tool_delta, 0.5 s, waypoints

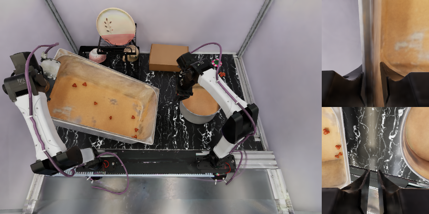R 83 741 450, -29 94 19, 96 29 2, 13. L -481 598 378, -45 76 46, 84 53 -5, 19. Camera 937, 0 88 48, 100 0 0

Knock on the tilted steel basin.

R500500500500500500499 L497489497507498498481
